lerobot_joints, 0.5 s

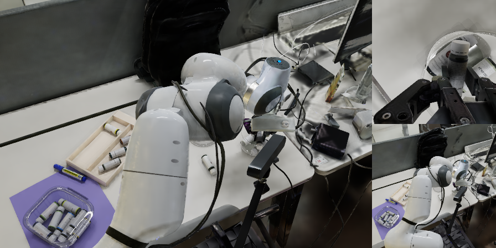R joints -35 58 -25 -82 30 133 -43, 412 -585 45, 0 0 -100, 48 88 0, 24. Camera -171 6 1002, 59 -30 -75, -44 -90 0
{"j1.pos": -34.7, "j2.pos": 58.2, "j3.pos": -25.0, "j4.pos": -82.5, "j5.pos": 30.1, "j6.pos": 133.0, "j7.pos": -42.8, "grip.pos": 29}

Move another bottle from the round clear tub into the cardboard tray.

{"j1.pos": -34.3, "j2.pos": 57.8, "j3.pos": -25.2, "j4.pos": -83.2, "j5.pos": 30.2, "j6.pos": 133.2, "j7.pos": -42.8, "grip.pos": 14}
